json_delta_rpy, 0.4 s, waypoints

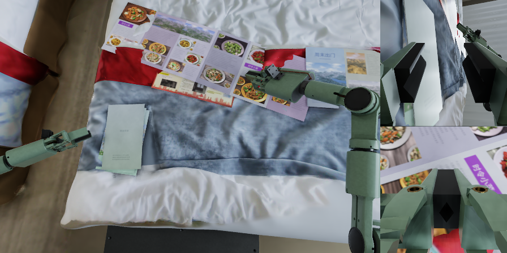R 693 -207 19, 50 58 -64, 76 -65 0, 0. L 458 300 53, 49 -85 -20, -4 -25 97, 34. Camera 302 -70 734, 27 7 -96, 7 -100 -6

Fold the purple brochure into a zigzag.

{"right": {"position": {"x": -3.8, "y": 24.2, "z": -0.6}, "rotation": {"roll": -0.1, "pitch": 0.5, "yaw": 1.0}}, "left": {"position": {"x": 0.9, "y": 1.6, "z": -1.3}, "rotation": {"roll": -0.4, "pitch": 0.0, "yaw": -0.3}, "grip": 0.46}}
